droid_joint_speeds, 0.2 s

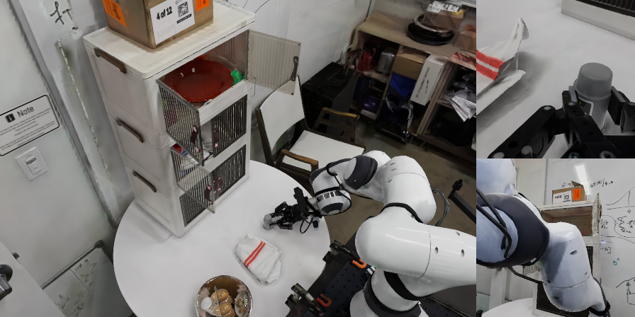R joints -59 100 18 -65 57 120 21, 524 -201 44, 60 72 -35, 77 -64 2, 33. Camera 5 539 1357, 48 -50 -72, -72 -69 0

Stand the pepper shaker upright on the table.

[0.13, 0.00, -0.16, 0.05, 0.22, -0.12, -0.05, 1.00]
